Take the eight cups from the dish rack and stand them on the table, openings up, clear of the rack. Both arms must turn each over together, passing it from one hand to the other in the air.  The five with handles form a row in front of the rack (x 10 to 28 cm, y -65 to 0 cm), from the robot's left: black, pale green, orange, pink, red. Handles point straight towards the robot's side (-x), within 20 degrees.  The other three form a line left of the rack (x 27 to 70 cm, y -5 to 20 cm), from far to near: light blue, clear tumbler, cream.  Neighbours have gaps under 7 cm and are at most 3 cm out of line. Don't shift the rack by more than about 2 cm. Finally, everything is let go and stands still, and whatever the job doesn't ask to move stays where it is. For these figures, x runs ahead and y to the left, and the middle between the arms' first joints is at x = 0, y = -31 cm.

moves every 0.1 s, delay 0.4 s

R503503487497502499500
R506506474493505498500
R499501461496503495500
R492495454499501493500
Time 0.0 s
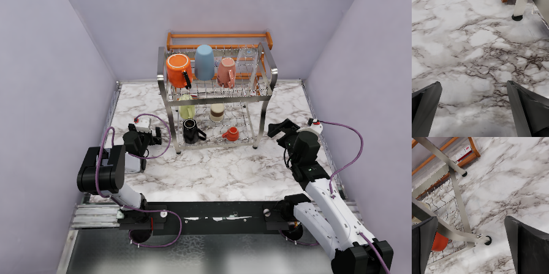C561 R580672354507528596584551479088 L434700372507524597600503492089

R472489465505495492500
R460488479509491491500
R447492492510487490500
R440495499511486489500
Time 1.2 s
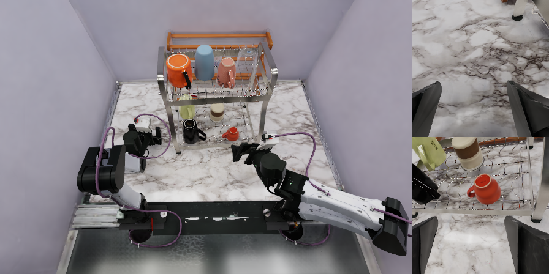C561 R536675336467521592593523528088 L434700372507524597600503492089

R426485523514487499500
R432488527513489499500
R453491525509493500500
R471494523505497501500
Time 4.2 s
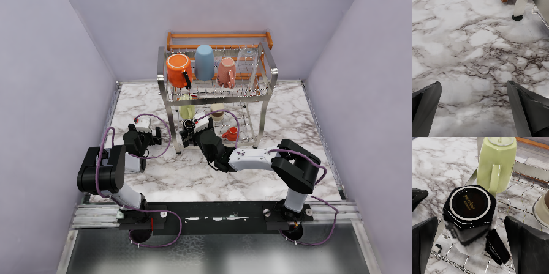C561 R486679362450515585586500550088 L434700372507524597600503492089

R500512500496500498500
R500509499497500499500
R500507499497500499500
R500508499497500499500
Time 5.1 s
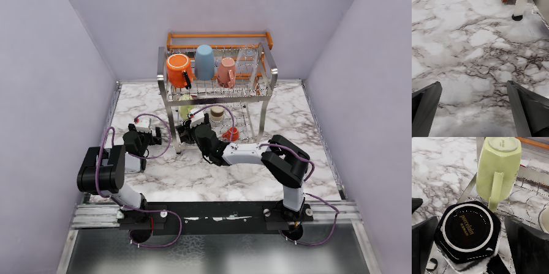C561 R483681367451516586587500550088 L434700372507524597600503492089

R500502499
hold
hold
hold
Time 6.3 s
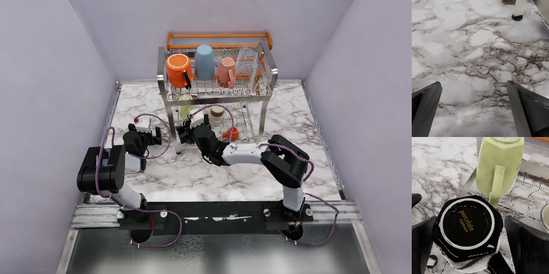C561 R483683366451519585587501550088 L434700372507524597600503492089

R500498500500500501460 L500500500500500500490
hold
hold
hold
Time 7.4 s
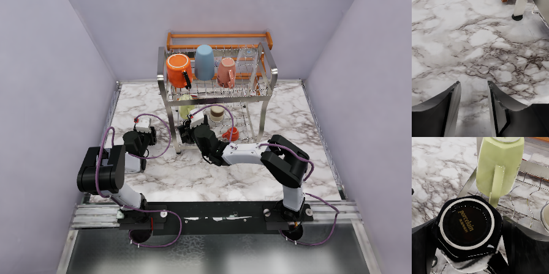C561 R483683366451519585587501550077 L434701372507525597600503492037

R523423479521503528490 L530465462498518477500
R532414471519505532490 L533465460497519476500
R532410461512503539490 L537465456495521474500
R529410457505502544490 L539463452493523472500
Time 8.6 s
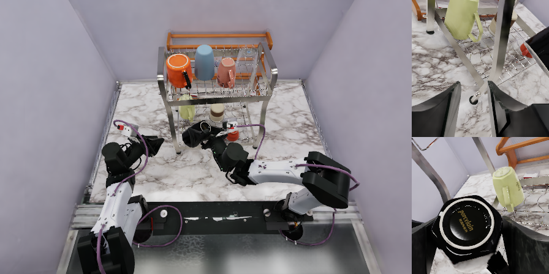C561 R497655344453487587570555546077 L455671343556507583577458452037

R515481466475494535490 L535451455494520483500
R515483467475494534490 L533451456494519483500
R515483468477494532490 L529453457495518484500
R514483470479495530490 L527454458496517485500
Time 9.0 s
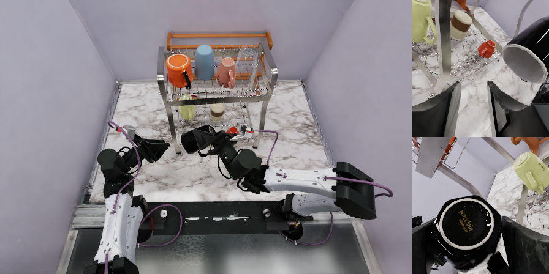C561 R501646333452489587542584534077 L465658331569497572559446440037

R511486476484496523490 L520466467497513489500
R508488483489497517490 L514476476499510493500
R506493491494499510490 L506485488499505496500
R506495496497500506490 L502488495
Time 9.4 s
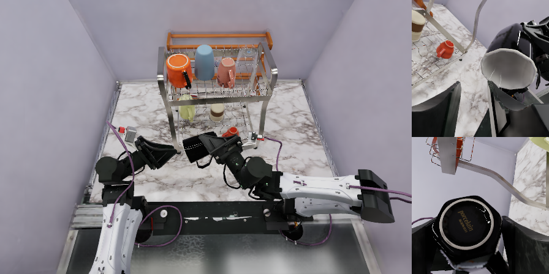C561 R503640322448493585514598516077 L475646319581488557538436433037

R505495497498500505490 L500488497
R505494497499500504490 L500488497
R505492497499500505490 L500489497503500499500
R505491497500500505490 L500489497503500499500
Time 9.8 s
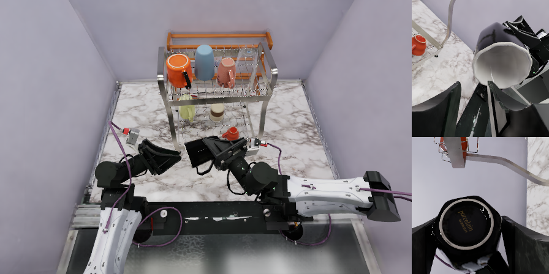C561 R504639319446495584503600508077 L478643314585486550529432432037

R504492497500500504490 L500490498503500499500
R503494498500501503490 L500492498
R501496500 L500495499
R500498500
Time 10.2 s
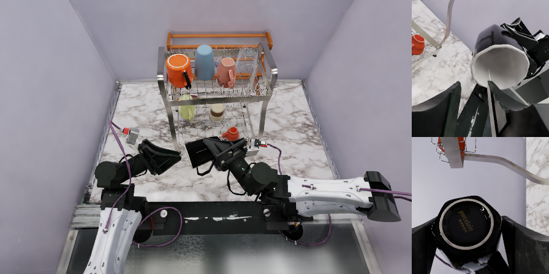C561 R505639318446495584502600507077 L478643314585486550528432433037

R500498501
R500498501
R499498500
hold
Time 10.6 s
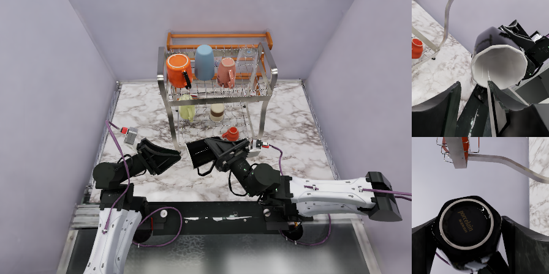C561 R505638318447495584500600506077 L478640313585484550528433431037

hold
hold
hold
R499502500
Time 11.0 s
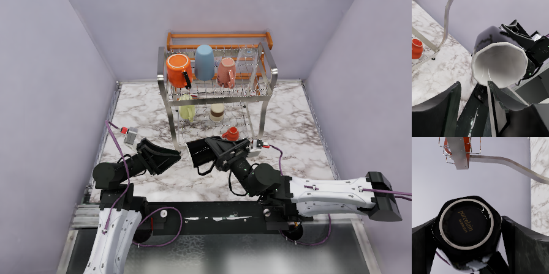C561 R505637318447494585499600507077 L478640313585484550528433431037

R499502500
R499502500
R499502500
R499502500
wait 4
L504498506500498500507
L508495511500496500507
L513493514500497499505
L515495517500497499500
L516501519499497500500
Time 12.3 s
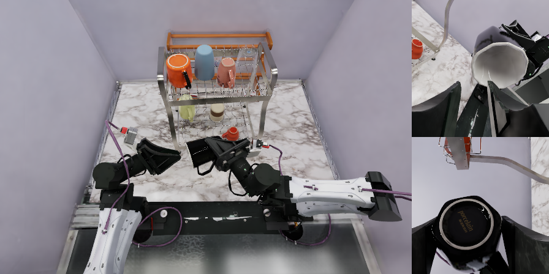C561 R505637318447494585499600507077 L478640313585483550528433431038

L517502517500497500500
L516500513502497501500
L515499509504497500500
L511499505504499501500
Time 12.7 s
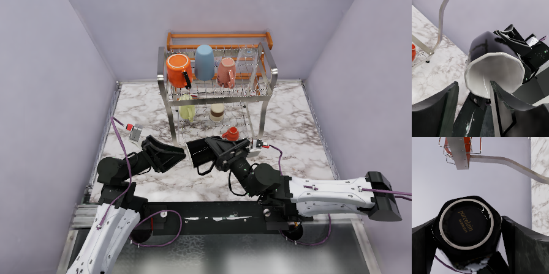C561 R505637318447494585499600507077 L484639315586484548525430433043

L509500502503500501500
L504500503503500501500
L502498502504500501500
L500497501504500500500
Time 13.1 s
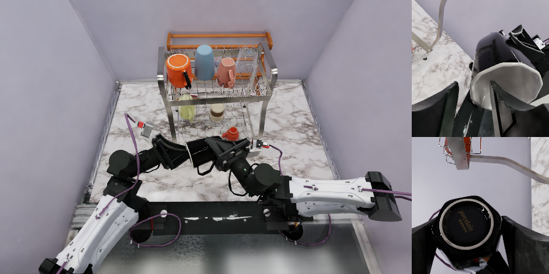C561 R505637318447494585499600507077 L490641317587486548524428435043

L500496501505499500500
L500496501505499500500
L500496501504500500500
L500497500504500500500
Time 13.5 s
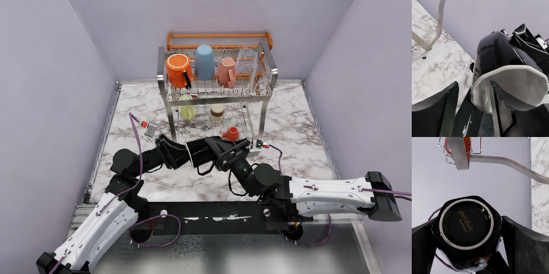C561 R505637318447494585499600507077 L491642317587487548525428436043

L500498500
hold
hold
hold
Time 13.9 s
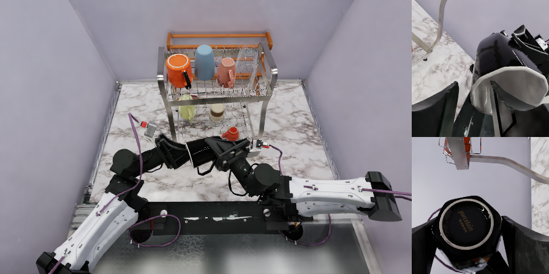C561 R505637318447494585499600507077 L491641318587486548525429434043

hold
hold
L500501500499500501464
L500501500499500500464
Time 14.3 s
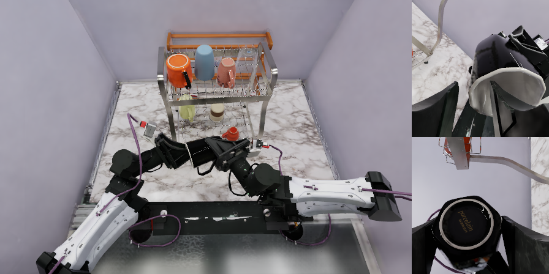C561 R505637318447494585499600507077 L491641318586485548525431432043

L500501500499500500475
hold
hold
hold
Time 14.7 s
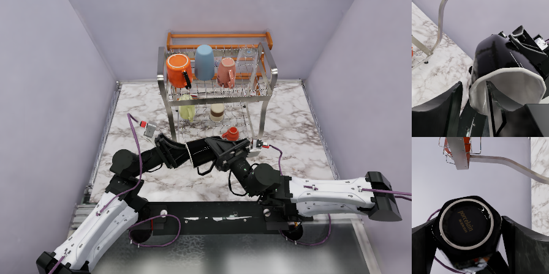C561 R505637318447494585498600507077 L491641318586485549526431433008

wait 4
R499510500500499495514 L498491499503499498492
R497519500499499491512 L497481500506498496492
R499523500499500490511 L497481500506498496493
R500526499499501489500 L497480500507498496494
R506529494500502487500 L496479500507498496494
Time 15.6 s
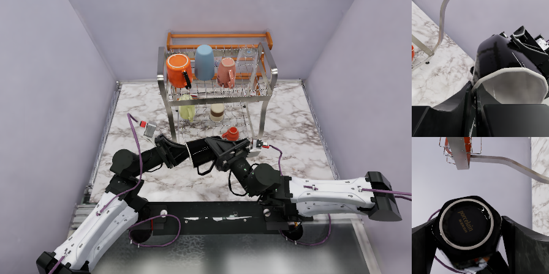C561 R505637318447494585498600507077 L491641318586485549526431433008

R512530490500504486500 L496479500506498496494
R520530479502504484500 L495484501504497499494
R527530473504504482500 L493487503502495502494
R533541476507503475500 L486496505497492509494
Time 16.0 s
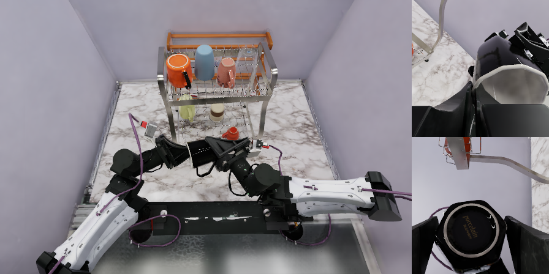C561 R505638318447494585499600506087 L491642318587486548526430433007

R535551484510503468500 L479506507492490515494
R528556499512503463500 L472513507489488520494
R519556507513503460500 L470519505486487524494
R509552516512503458500 L470525502484489527494
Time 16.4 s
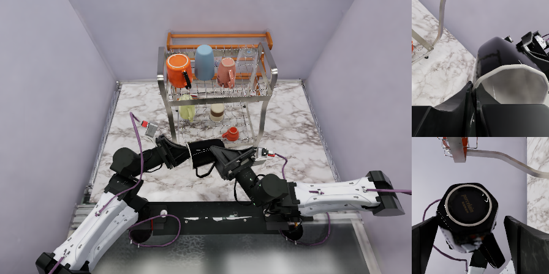C561 R512641308446494584502600508087 L491642318587491548529429436007

R505550522512503457500 L468529499483490528494
R502544529512503458500 L464534500481490530494
R499540531511502458500 L460537500479489532494
R496540535511502457500 L457536497478490533494
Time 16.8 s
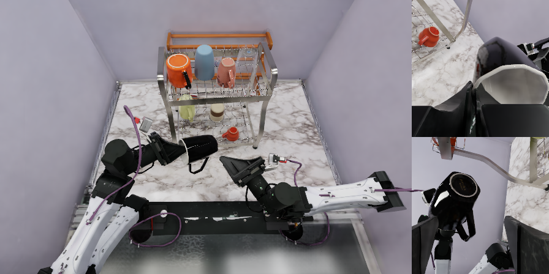C561 R519649309448497586523596517087 L482642319580513559550430448007

R496537538510502456500 L454534494478491534494
R496535542509502456500 L449533493477491535494
R496530546508501457500 L446533492476492535494
R496529551507501457500 L443533492476492535494
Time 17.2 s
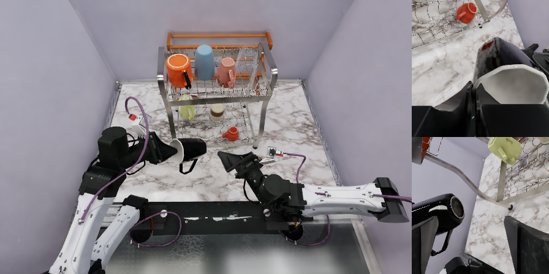C561 R521658320456504590553582523087 L472650321564546562573439470007

R497529555507501457500 L442533492475493535494
R496527559506501459500 L444539490474494533494
R496525562505500461500 L446541488473495531494
R495522565502500466500 L455542493478496526494
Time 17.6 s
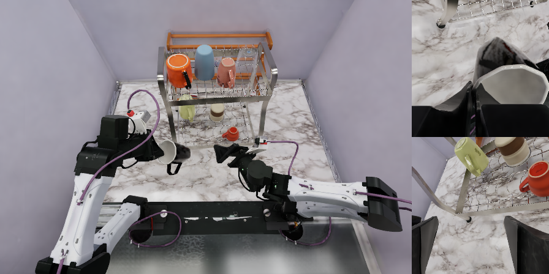C561 R522669335465513593581554523087 L458658322537577552592462492007

R494520566500500470500 L462542498483497521494
R493516562499500477500 L476543496489498514494
R493515557499500483500 L486543494493500508494
R496513541499500489500 L493534490494501504494
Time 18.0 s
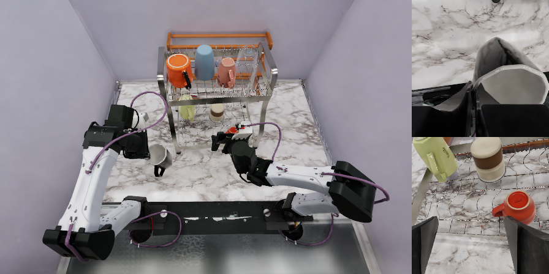C561 R521678354476521595596520520087 L443669323508594532599490505007

R499511529499501493500 L497526488494501501494
R500508515498500495500 L498515489496501501494
R500504508499499496500 L498510490496501500494
R500502505499499497500 L498508489496501501494
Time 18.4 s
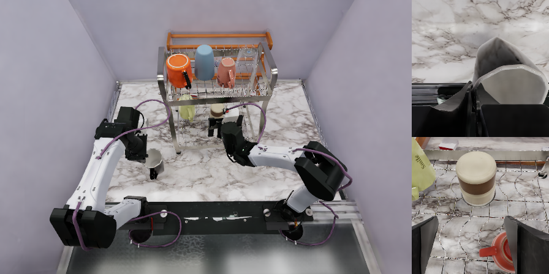C561 R519682373483524595598505517087 L439681323498597523600500508007

R501503504498499497500 L498507489496501501494
R502504503498500496500 L498507488496501501494
R502504503498500496500 L498507487495501501494
R502505503498500496500 L498505488496501501494
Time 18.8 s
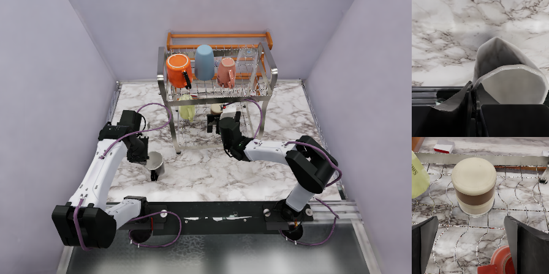C561 R518683376483524596599504517087 L439683323498597523600500508007

R503507501497500496500 L498502491497501500494
R503508499497500497500 L499500493
R502506498498500498500 L499500494
R500503499 L499501496
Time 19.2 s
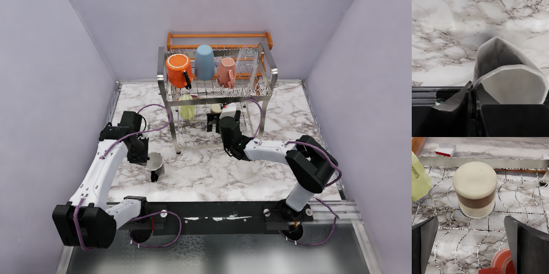C561 R518682377483524596599504517087 L438685322498598521600501508007

L500501497
hold
hold
hold
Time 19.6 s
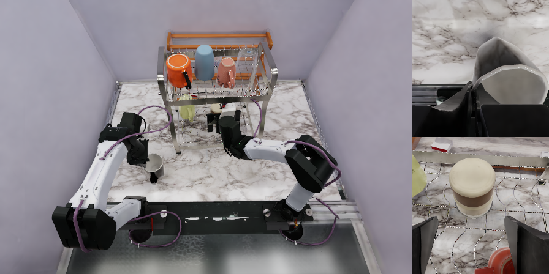C561 R519684377484526595599501517087 L438684320497598520600501507007

hold
L501503502502502499494
L500506503504504499494
L500508505506505498494
L500506508508505498494
L501505510508504498494
L502505511506503499494
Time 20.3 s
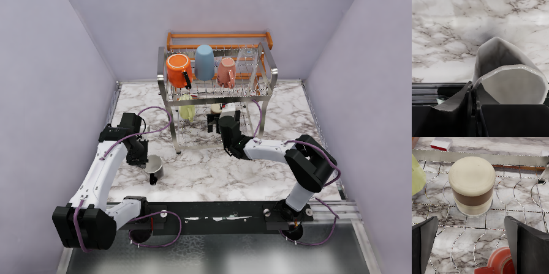C561 R519684377484527595599501517087 L438686319498598519600501506007

L503505510505502499494
L502506510504501499494
L502507509504501499494
L502506509504501499494
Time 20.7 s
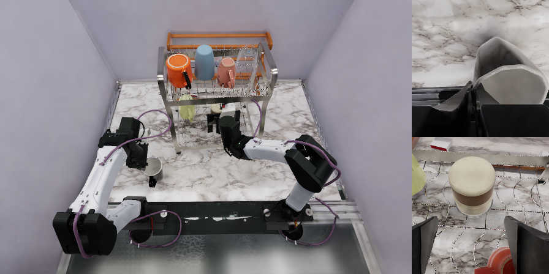C561 R519684377484527595599501517087 L437688319499597522600501502007

L503506509504501499494
L503506509504501499494
L503505509504501499494
L502507509504501499494
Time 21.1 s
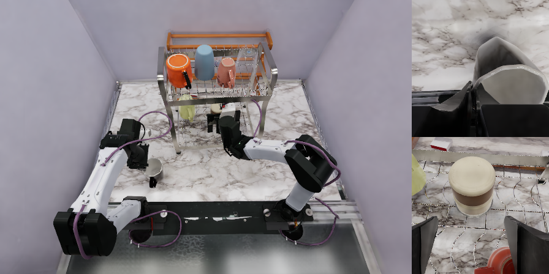C561 R519684377484527595599501517087 L437690319499597522600501502007

L502509509503501499494
L500500500500500500494
hold
hold
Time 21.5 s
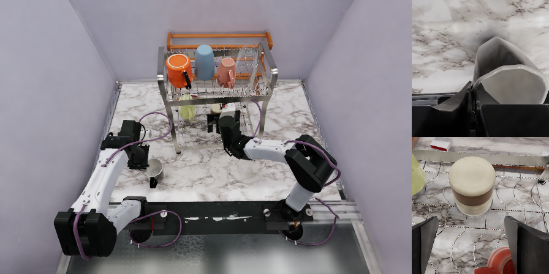C561 R519684377484527595599501517087 L437691319499597524600500502007

hold
R496497509501498501500
R492494518503496502500
R490496526503494502500
R492497531503494501500
R495500531502494500500
R495502530502494499500
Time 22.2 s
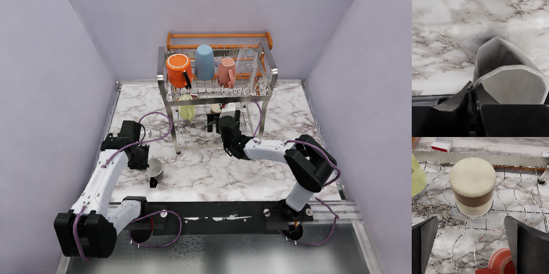C561 R518684378483526595598502518087 L437691319499597525600500502007

R495505529501495499500
R496506528500497499500
R496504526
R496502524
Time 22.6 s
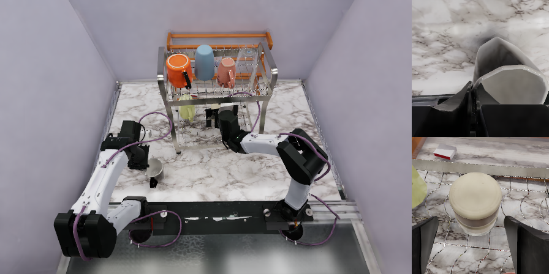C561 R517686387479525595598503521087 L437691319499597525600500502007

R498503516500499499500
R501505511
R502504505
R502501504
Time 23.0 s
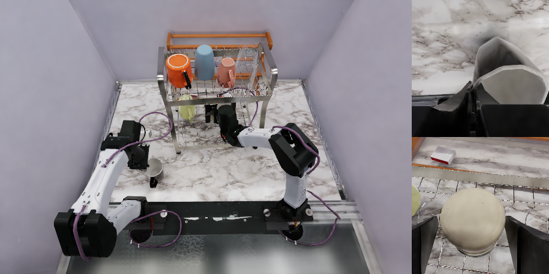C561 R515689395478525594598503522087 L437691319499597524600500502007

R502498504
R502497504
R502497504
R502498503
